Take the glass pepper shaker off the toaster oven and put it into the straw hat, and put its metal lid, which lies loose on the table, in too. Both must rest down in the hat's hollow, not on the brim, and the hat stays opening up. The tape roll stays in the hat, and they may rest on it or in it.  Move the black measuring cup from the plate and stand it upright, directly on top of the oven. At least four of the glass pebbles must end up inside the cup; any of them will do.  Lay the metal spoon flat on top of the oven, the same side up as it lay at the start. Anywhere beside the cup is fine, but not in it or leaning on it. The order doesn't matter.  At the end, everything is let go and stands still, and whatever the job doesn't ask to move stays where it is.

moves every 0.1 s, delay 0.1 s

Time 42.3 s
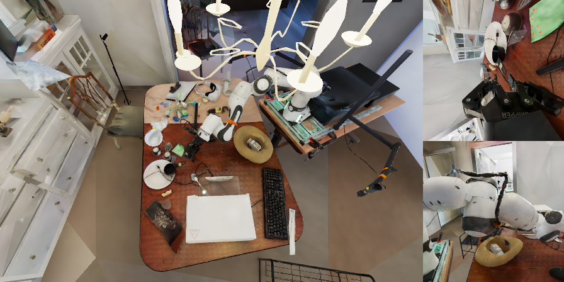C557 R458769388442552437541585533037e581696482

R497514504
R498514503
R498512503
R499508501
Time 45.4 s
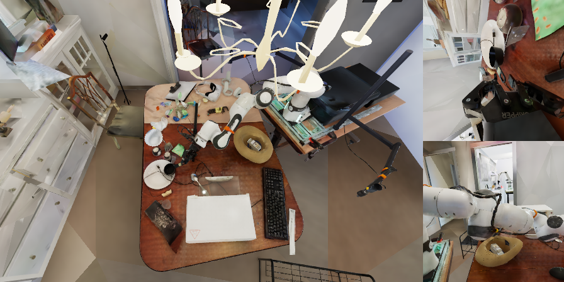C557 R452778382440553439544585530037e586710465

R499498500
R499498500
R500498500
hold
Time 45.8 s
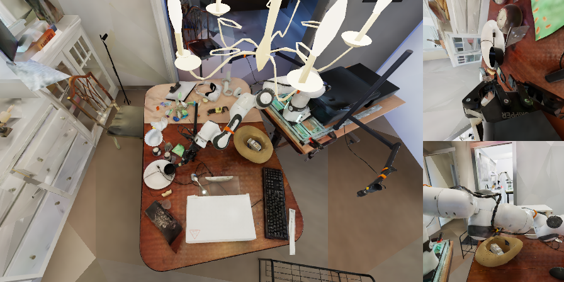C557 R452778382440552440544585530037e586710465

hold
hold
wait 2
R501500499500499500463
R501500499500499500463
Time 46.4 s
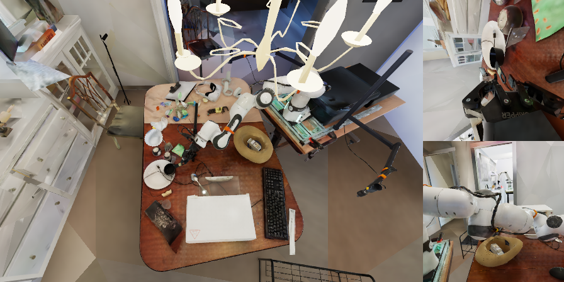C557 R452777382440552440543585530034e586709465

R501500500500499500467
R501500500500499500477
R501500500500500500487
R501501500500499499493
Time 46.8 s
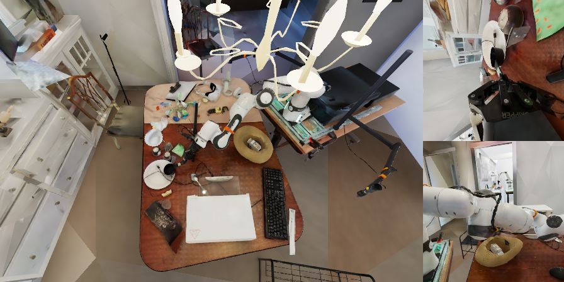C557 R452777382439552440543585530007e586709465

R502505501500500499494
R503507501500500499495
R503507501
R503507501
R503507501
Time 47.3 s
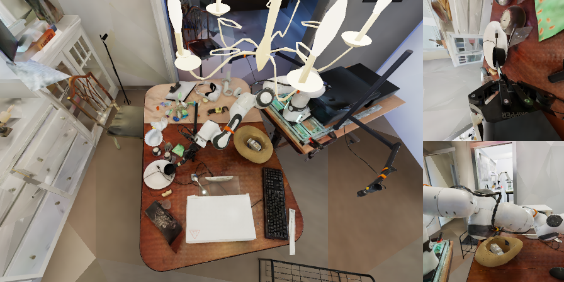C557 R452776382439552440543585530006e586709465

R503507501
R506498503
R509490504
R513478506
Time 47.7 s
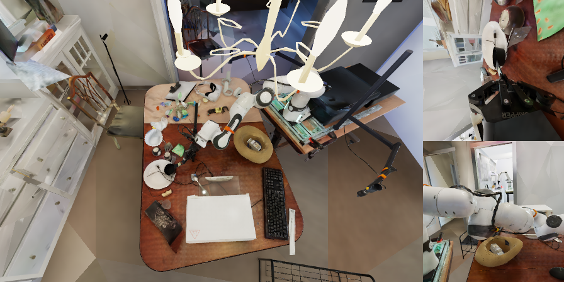C557 R452776382439551440542586530006e585708466

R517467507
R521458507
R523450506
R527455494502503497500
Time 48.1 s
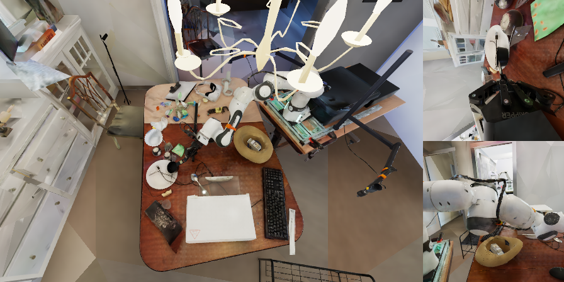C557 R456771384439552440543585530004e582698473

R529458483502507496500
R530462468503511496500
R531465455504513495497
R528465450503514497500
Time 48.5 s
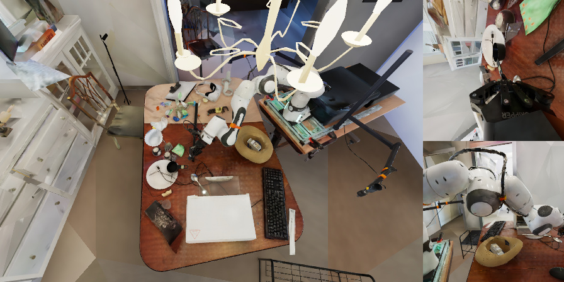C557 R464768384439559446551581530000e582682469

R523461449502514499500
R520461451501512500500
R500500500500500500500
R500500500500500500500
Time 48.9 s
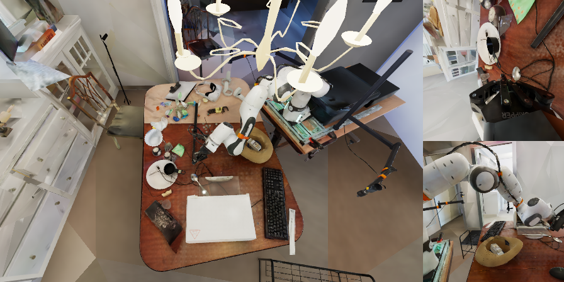C557 R471767375436565459559576527001e589672450

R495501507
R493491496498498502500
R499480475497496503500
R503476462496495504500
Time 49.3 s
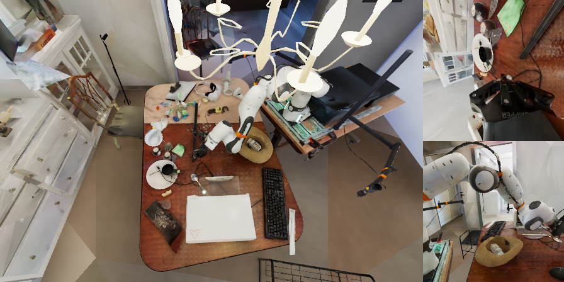C557 R469773386436568463563573527001e589672452

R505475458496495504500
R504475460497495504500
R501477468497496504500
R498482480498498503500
